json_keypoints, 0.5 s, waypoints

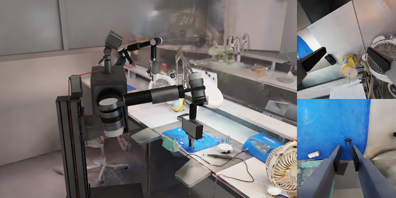R 529 -89 26, 0 0 -100, 28 -96 0, 18. L 403 496 259, 1 0 -100, 0 100 0, 82. Base. Camera 54 -1516 861, 14 93 -34, 99 -15 0
{"right": {"points": [528.8, -89.7, 146.4, 523.7, -71.0, 26.4, 534.2, -107.7, 26.4]}, "left": {"points": [401.6, 495.3, 378.8, 402.6, 546.7, 259.0, 402.4, 444.7, 258.7]}, "base": [0.0, 0.0, 0.000]}

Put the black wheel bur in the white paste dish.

{"right": {"points": [530.2, -91.3, 135.4, 525.1, -72.6, 15.5, 535.6, -109.3, 15.4]}}
